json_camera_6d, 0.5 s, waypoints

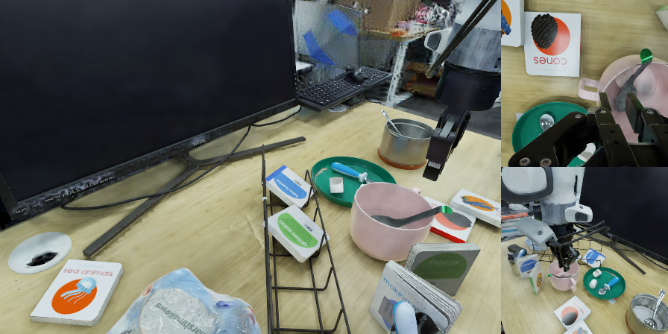R 298 3 539, -5 84 53, -63 39 -67, 22. Camera 432, 3 -84 -54
{"arm": {"position": [0.298, 0.003, 0.539], "rotation": [0.773, 0.368, -0.517, -0.633, 0.389, -0.670], "gripper": 0.022}}

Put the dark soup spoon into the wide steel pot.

{"arm": {"position": [0.291, 0.024, 0.502], "rotation": [0.761, 0.371, -0.531, -0.647, 0.395, -0.652], "gripper": 0.022}}
